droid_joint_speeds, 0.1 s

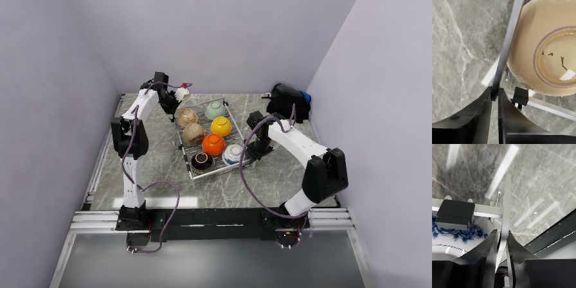R joints 23 93 72 -72 1 83, 235 -169 108, -3 -5 -100, -86 -51 5, 13. L joints -8 134 122 -52 17 47, 535 209 90, 38 -34 -86, -83 -54 -15, 11. Camera -123 9 855, 51 -2 -86, -2 -100 2

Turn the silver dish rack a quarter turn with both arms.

[-0.30, 0.43, 0.57, 0.01, 0.22, -0.70, 1.00, 0.08, -0.36, -0.53, 0.07, -0.18, -0.32, 1.00]
